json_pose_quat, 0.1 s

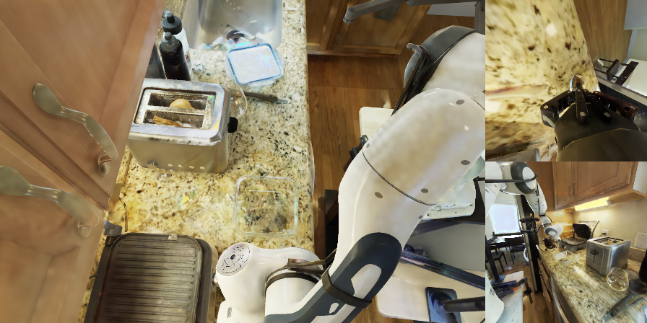R 393 472 17, -35 49 -80, -66 48 58, 0. Camera 494 400 828, 4 -46 -89, -100 -9 0
{"arm": {"position": [0.393, 0.472, 0.017], "rotation": [0.056, 0.403, -0.860, -0.309], "gripper": 0.000}}

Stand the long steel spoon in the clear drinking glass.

{"arm": {"position": [0.394, 0.432, 0.016], "rotation": [0.057, 0.405, -0.867, -0.283]}}
